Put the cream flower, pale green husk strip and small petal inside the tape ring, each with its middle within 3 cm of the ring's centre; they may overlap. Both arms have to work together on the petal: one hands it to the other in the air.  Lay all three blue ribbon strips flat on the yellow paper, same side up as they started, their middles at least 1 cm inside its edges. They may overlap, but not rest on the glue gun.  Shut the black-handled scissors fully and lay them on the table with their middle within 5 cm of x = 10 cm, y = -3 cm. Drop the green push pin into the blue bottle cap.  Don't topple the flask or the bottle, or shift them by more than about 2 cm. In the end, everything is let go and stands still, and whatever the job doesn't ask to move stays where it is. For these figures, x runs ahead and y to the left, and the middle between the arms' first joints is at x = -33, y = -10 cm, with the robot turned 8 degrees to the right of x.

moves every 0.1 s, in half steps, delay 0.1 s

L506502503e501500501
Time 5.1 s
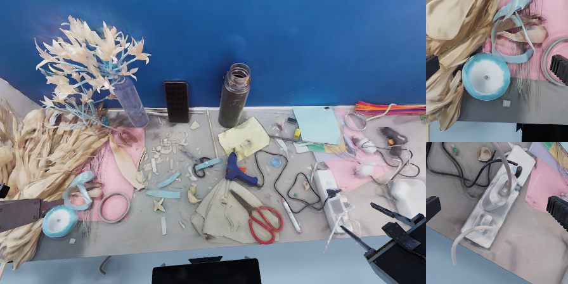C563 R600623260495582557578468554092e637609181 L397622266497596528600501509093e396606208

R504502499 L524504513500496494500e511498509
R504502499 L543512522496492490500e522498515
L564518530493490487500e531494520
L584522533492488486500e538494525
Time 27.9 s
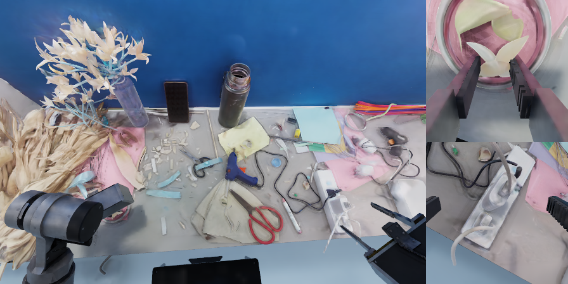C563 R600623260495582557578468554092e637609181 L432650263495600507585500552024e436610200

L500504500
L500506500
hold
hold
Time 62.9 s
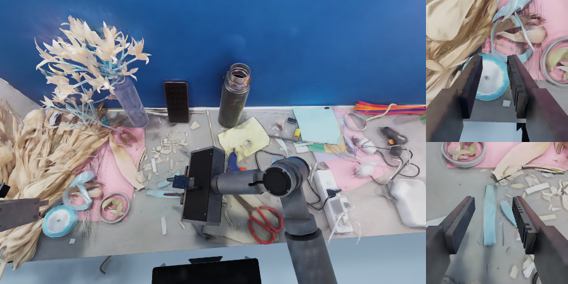C563 R472629278433574510508494600033e555597213 L398622266497596528600501508021e395606209

R504582499489500471500e502476542
R514566503492502477500e501480533
R513540505496500484500e501486521
R506516503499500493500e500492511
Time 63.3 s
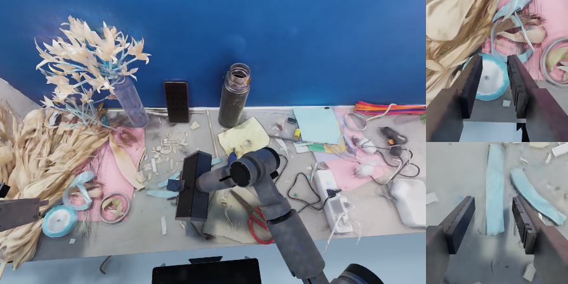C563 R473645277448585504507500600033e555593220 L398622266497596528600501508021e395606209

hold
hold
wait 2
R500506500
R500510500
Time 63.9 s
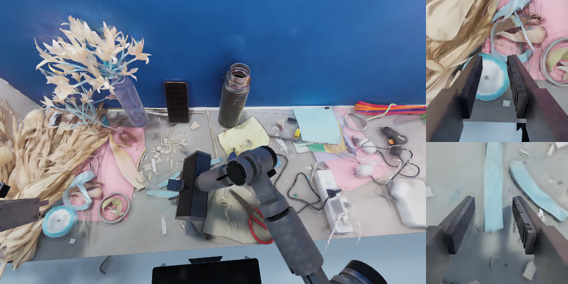C563 R473646278450586503507500600033e555592221 L398622266497596528600501508021e395606209

R501510499
R501510499
R500510500
R500508500
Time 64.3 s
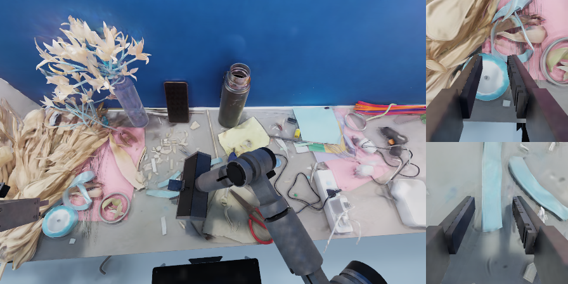C563 R473648278450586504508500600033e556593221 L398622266497596528600501508021e395606209

R500508500
R500508500
R499506499
R499506499
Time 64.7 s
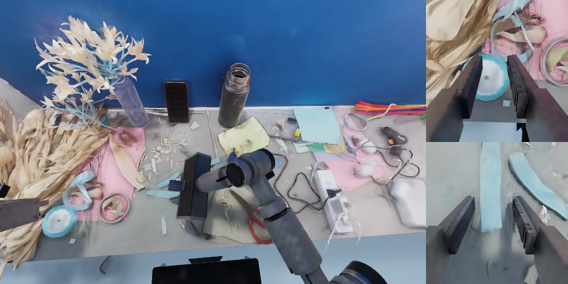C563 R473650278450586504508500600033e556593221 L398622266497596528600501508021e395606209

R500504500
R500504500
R500506500
R500506500
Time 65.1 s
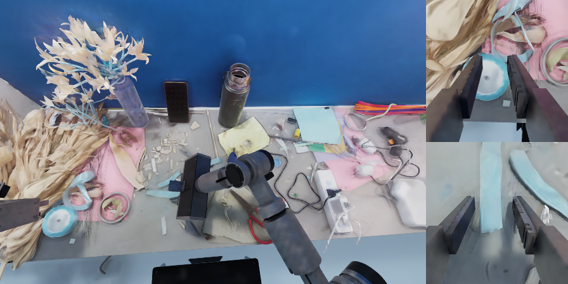C563 R473651278450586504508500600033e556593221 L398622266497596528600501508021e395606209

R501504499
R501504499
R500506500
R500504500
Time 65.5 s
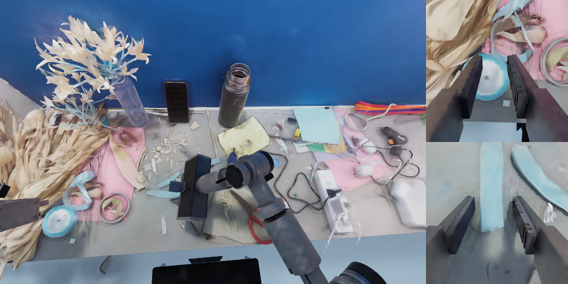C563 R473652278450587504508500600033e556593221 L398622266497596528600501508021e395606209

R500504500
R500504500
hold
hold
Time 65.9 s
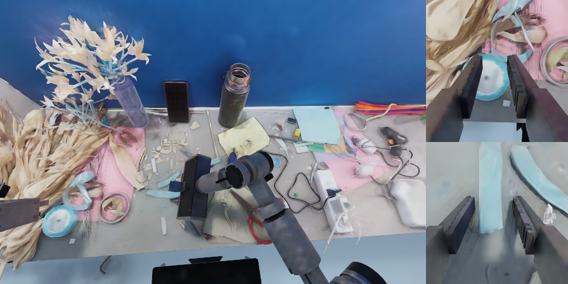C563 R473652278449586504508500600033e556593221 L398622266497596528600501508021e395606209

hold
hold
R499500499500502500467
R499500499500502500467
R500500500500500500478
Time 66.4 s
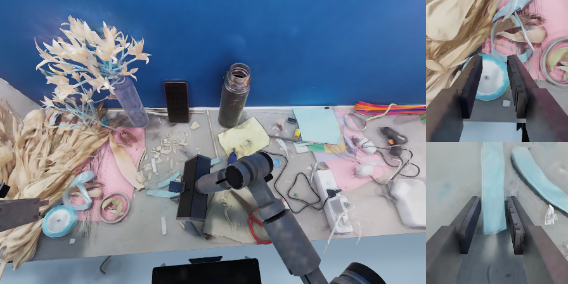C563 R473652278449586504508500600021e556594220 L398622266497596528600501508021e395606209

R500502500500500500481
R500500500500500500481
R500500500500500500481
R500488500
R500476500
R500472500
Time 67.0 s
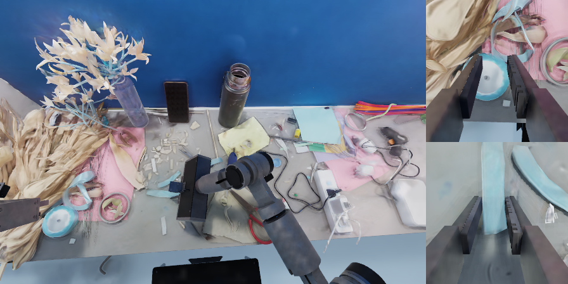C563 R473652278450586504508500600020e556593220 L398622266497596528600501508021e395606209

R500472500
R500482500
R500494500
hold
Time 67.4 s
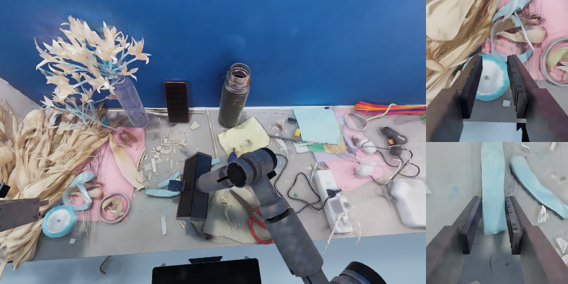C563 R473648278450586504508500600020e556593221 L398622266497596528600501508021e395606209

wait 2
R510496516500506500490e503500503
R544486558500518503490e511504506
R594474607503536506490e524508510
R652472642504552504490e537514512
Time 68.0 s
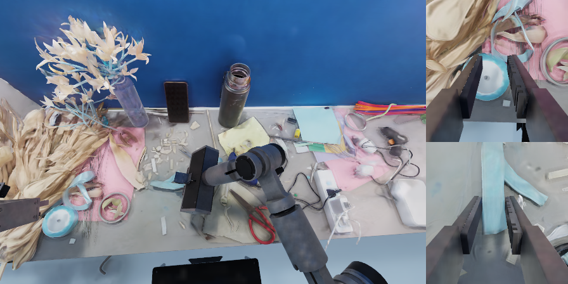C563 R480645286449585509518500598020e557593222 L398622266497596528600501508021e395606209

R706478652501564501490e543514517
R749486644500572500490e548514518
R769496613499572499490e548514515
R759506574494566497490e545512512
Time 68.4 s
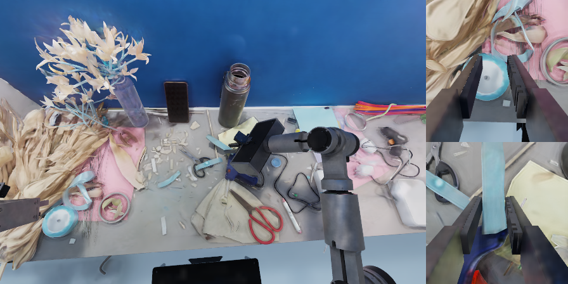C563 R525640317458585533561499579020e566596225 L398622266497596528600501508021e395606209

R706510536494552497490e535508511
R631506516497532497490e521506505
R551502504499512499490e508502500
R508500500
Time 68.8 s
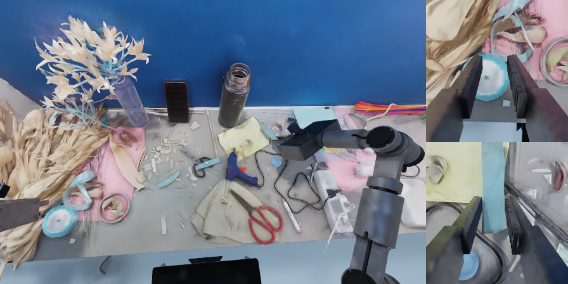C563 R562642325472586542583500555020e572597227 L398622266497596528600501508021e395606209

hold
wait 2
R494504508
R485510517
R484510518
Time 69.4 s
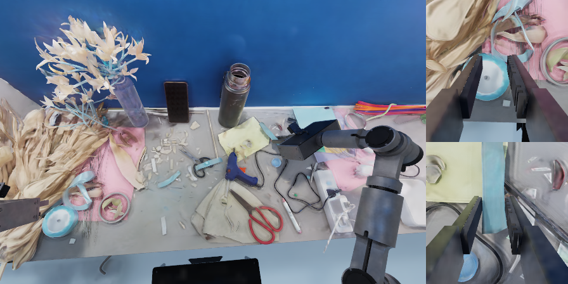C563 R562643326472587542584500555020e573597227 L398622266497596528600501508021e395606209

R487508518
R490506515
R490508513
R490508513
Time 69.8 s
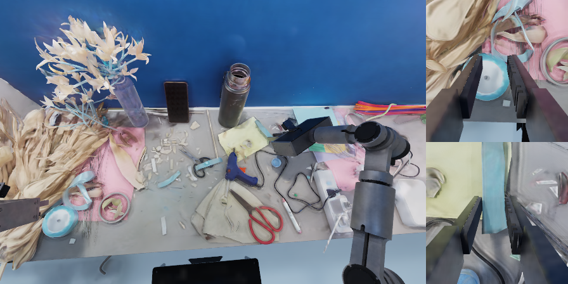C563 R559644329472586542584500555020e572596229 L398622266497596528600501508021e395606209

R491506511
R491504511
R493506510
R496504507
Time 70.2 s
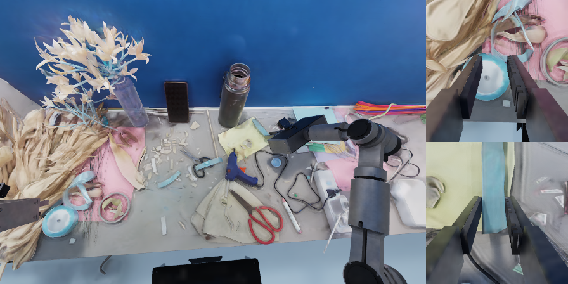C563 R556646331472586542583500555020e572594231 L398622266497596528600501508021e395606209

R498506504
R499508501
R500510500
R500508500
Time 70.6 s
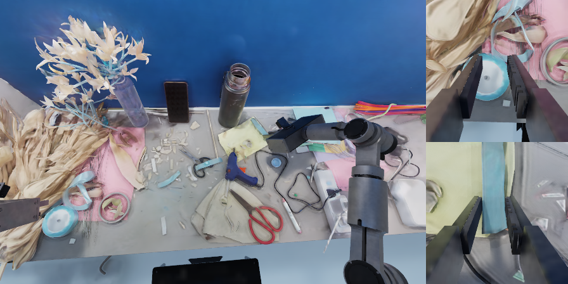C563 R556647332472586542583500555020e572594231 L398622266497596528600501508021e395606209

R500508500
R499506501
R499506501
R500506500
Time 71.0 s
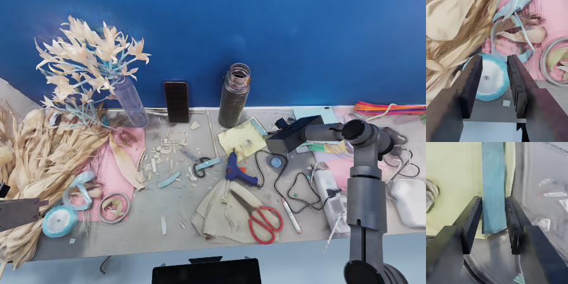C563 R556648332472586542584500555020e573594231 L398622266497596528600501508021e395606209

R500506500
R500504500
R501504501
R500506500
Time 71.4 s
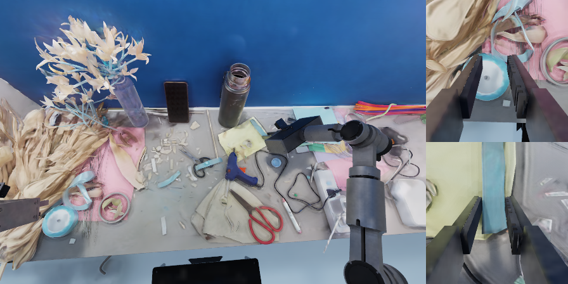C563 R556649332472586542584500555020e573594231 L398622266497596528600501508021e395606209

R500506500
R500504500
R500504500
R500506500
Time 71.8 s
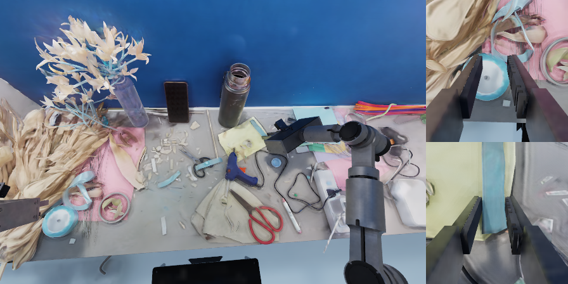C563 R556650333473586542584500555020e573595231 L398622266497596528600501508021e395606209

R500506500
hold
hold
hold
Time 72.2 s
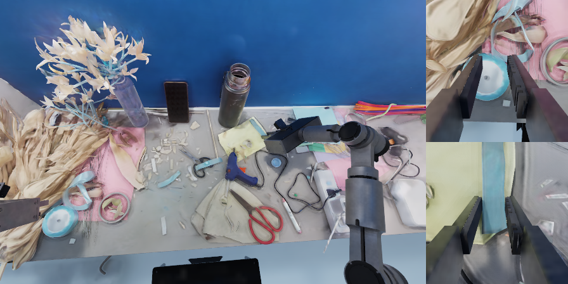C563 R556650333472586543584500555020e573595231 L398622266497596528600501508021e395606209

hold
hold
R500502500500500500514
R500502500500500500508
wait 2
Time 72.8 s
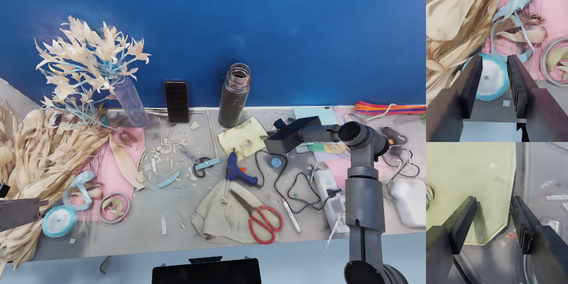C563 R556650333472586543584500555029e573595231 L398622266497596528600501508021e395606209

hold
hold
hold
R500488500
R500476500
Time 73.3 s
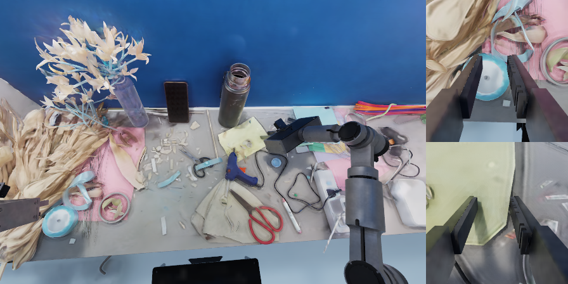C563 R556650333472586543584500555028e573595231 L398622266497596528600501508021e395606209

R500472500
R499474501
R497486503
R499496501
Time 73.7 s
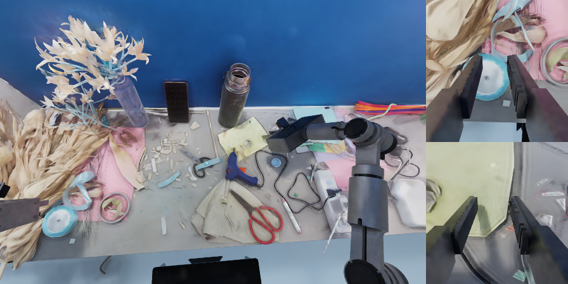C563 R556647332472587542584501555028e573594231 L398622266497596528600501508021e395606209

hold
hold
R498496504
R497496503
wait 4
R469500496501492501500e496498498
R382500483504466507500e482496495
R282500454508438511500e466490491
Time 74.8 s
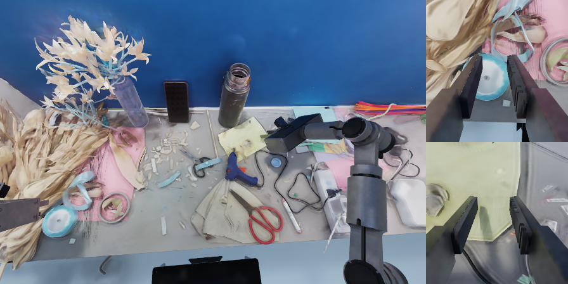C563 R550646332469586541580501560028e571593231 L398622266497596528600501508021e395606209

R219498412511420517500e454488486
R207498370509416521500e449486482
R222496340508418523500e449484482
R272498334508430520500e454486481
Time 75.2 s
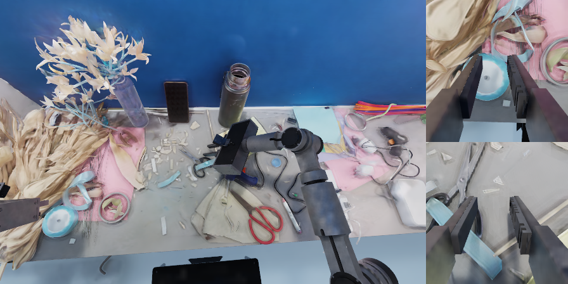C563 R493646310440577520533502594028e562591228 L398622266497596528600501508021e395606209

R338500359504448516500e464488482
R409502410501468510500e478490491
R467498468501488504500e493498496
R494498494
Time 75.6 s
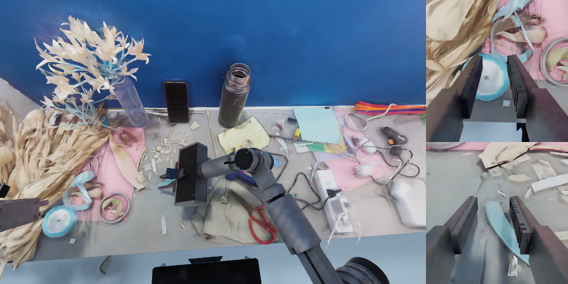C563 R463646285429571500500501600028e556589226 L398622266497596528600501508021e395606209

hold
hold
hold
hold
R500506500500500500510
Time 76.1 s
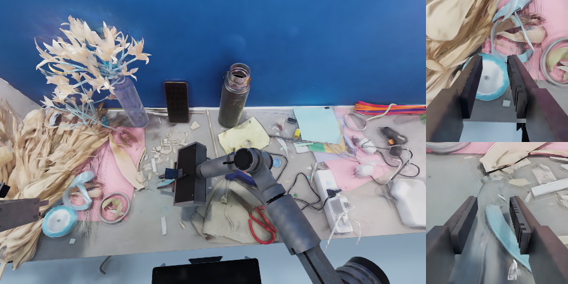C563 R463646285429570500500500600028e556588226 L398622266497596528600501508021e395606209

R500512500500500500510
R499512499500500500505
R499510499
R500508500
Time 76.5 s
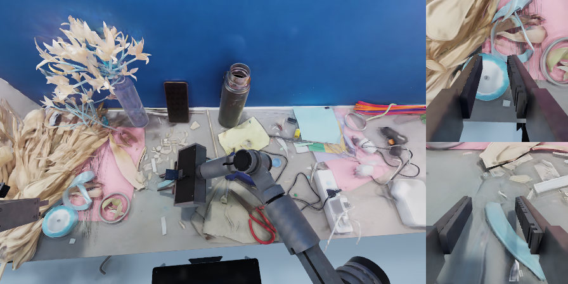C563 R463648285429570500500500600038e556589226 L398622266497596528600501508021e395606209

R499508501
R500508500
R500506500
R500506500
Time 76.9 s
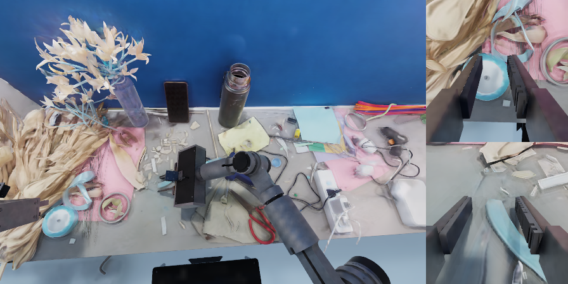C563 R463650285429571500500500600038e556589226 L398622266497596528600501508021e395606209

R500506500
R500504500
R499504499
R499504501
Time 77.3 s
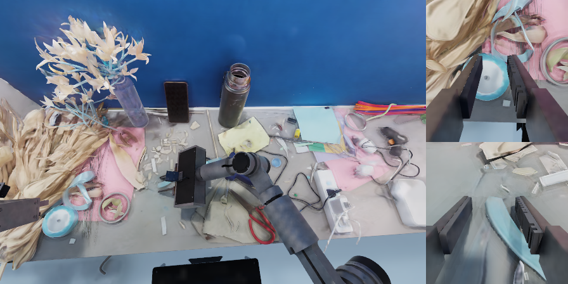C563 R463651285429571500500500600038e556589226 L398622266497596528600501508021e395606209

R499504501
R500504500
R500504500
R500504500
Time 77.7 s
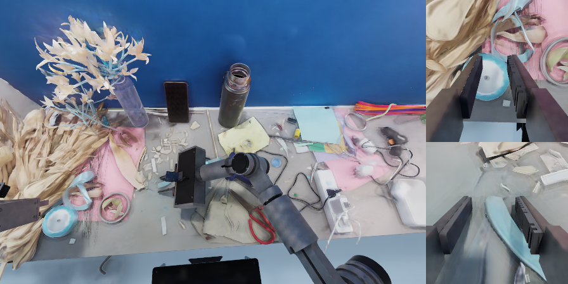C563 R462652285429571500500500600038e556588226 L398622266497596528600501508021e395606209

R500506500
R500506500
hold
hold
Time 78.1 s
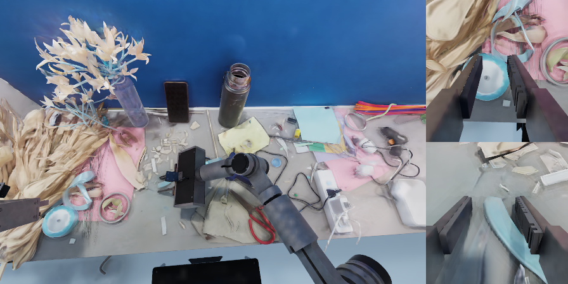C563 R462652285429570500500500600038e556588227 L398622266497596528600501508021e395606209

hold
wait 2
R500500500500500500462
R500502500500500500462
R500500500500500500473
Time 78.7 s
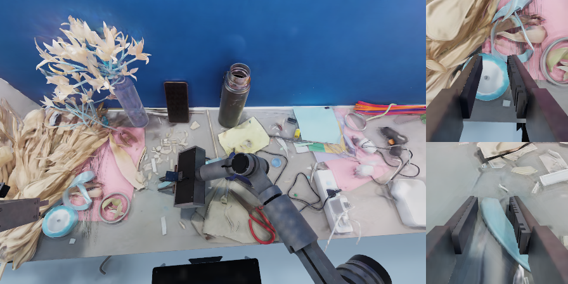C563 R462652285428570500500500600024e556588227 L398622266497596528600501508021e395606209

R500500500500500500481
R500500500500500500481
R500500500500500500481
R500488500
R500476500
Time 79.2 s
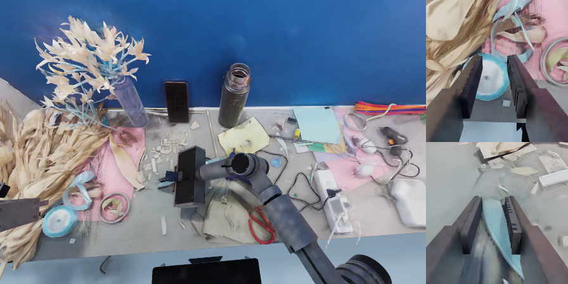C563 R462652285429570500500500600020e556588227 L398622266497596528600501508021e395606209

R500472500
R499472499
R499484499
R500496500
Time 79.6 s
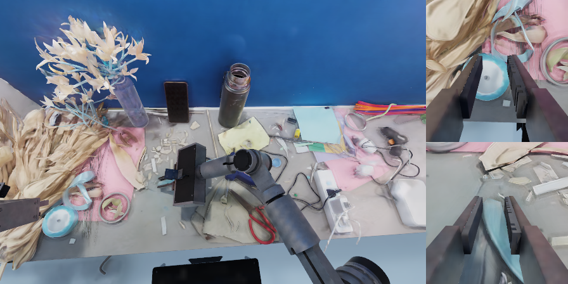C563 R462647285429570500500500600019e556588226 L398622266497596528600501508021e395606209

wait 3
R501500504500502500490e500500500
R505500514500508497490e497500497
R511502529500516494490e494500494
R517502544499526493490e493500493
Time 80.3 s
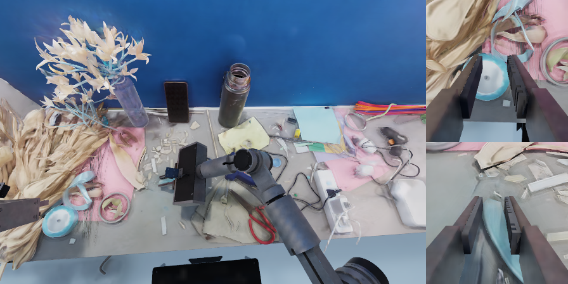C563 R463647287430571503504500600019e555589225 L398622266497596528600501508021e395606209

R527500557499534493490e492502489
R538500569499540493490e489502486
R549500577499548493490e488502484
R562498585500554494490e488504481
